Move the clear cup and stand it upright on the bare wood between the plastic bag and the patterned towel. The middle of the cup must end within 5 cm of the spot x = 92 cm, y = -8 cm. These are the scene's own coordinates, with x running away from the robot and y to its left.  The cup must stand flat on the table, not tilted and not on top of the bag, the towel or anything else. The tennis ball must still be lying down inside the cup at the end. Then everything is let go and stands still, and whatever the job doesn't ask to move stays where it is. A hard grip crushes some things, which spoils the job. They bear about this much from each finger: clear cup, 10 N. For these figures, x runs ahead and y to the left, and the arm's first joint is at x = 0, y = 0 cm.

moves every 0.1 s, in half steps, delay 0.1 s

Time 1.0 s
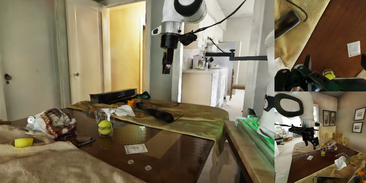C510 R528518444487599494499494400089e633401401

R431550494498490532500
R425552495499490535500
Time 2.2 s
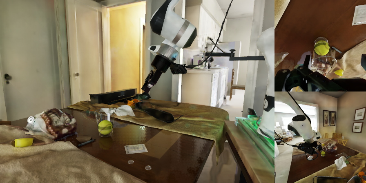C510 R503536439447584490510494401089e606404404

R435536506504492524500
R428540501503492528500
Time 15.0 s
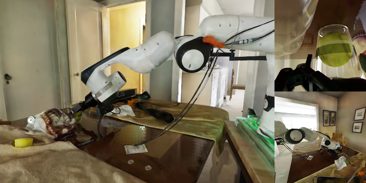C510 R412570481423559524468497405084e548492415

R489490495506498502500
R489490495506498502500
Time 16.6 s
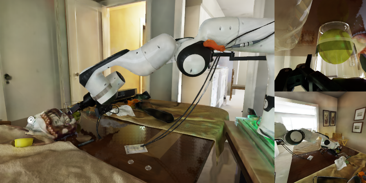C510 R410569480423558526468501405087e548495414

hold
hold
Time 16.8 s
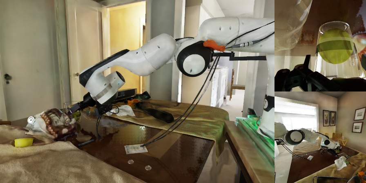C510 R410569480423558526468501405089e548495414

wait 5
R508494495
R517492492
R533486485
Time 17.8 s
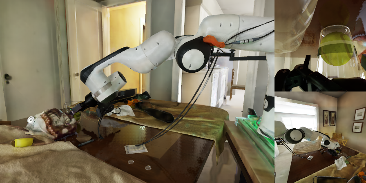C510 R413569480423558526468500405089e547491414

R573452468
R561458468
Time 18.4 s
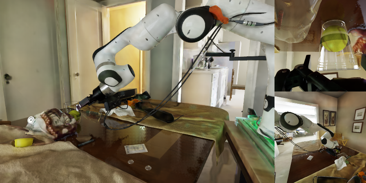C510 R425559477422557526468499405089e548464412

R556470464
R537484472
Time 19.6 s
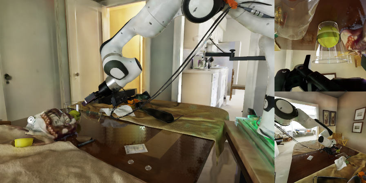C510 R432555473423558526469500405089e551453407

hold
hold
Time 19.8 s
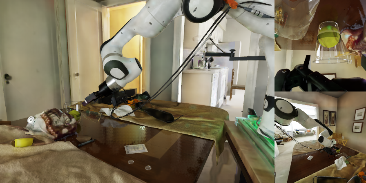C510 R432555473423558526469500405089e551453407

hold
hold
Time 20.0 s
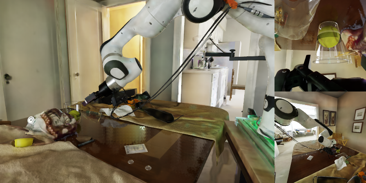C510 R432555473423558526469500405089e551453407

hold
hold
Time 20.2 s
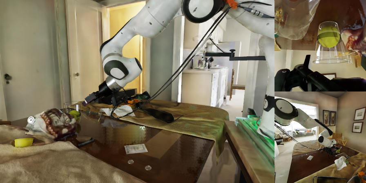C510 R432555473423558526469500405089e551453407

hold
hold
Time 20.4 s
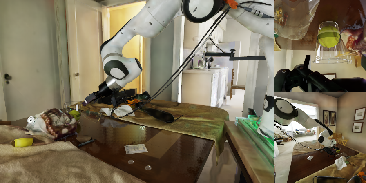C510 R432555473423558526469500405089e551453407

hold
hold
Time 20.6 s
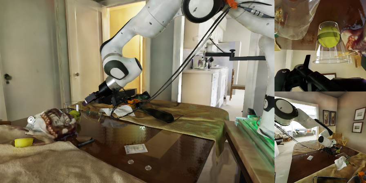C510 R432555473423558526469500405089e551453407

hold
hold
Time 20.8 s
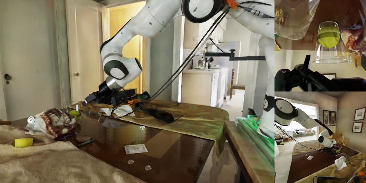C510 R432555473423558526469500405089e551453407

done
